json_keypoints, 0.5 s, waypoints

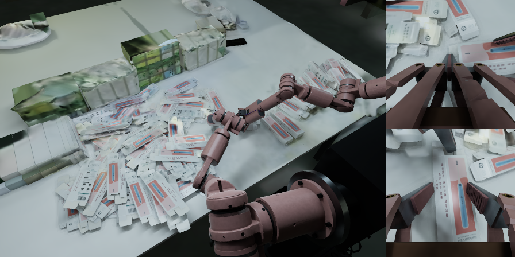R 512 -18 20, 45 33 -83, 81 -55 21, 61. L 563 59 19, 48 -32 -82, -57 -82 -1, 0. Camera -84 573 962, 55 -33 -77, -51 -86 0
{"right": {"points": [458.2, -57.9, 119.7, 478.8, 4.4, 11.4, 544.5, -40.2, 28.7]}, "left": {"points": [505.5, 97.5, 117.4, 557.4, 50.5, 19.4, 568.7, 67.0, 19.6]}}

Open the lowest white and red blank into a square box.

{"right": {"points": [460.3, -60.9, 120.8, 470.3, 7.2, 10.3, 554.2, -44.7, 32.1]}, "left": {"points": [505.6, 97.6, 117.4, 557.4, 50.5, 19.4, 568.7, 67.0, 19.6]}}
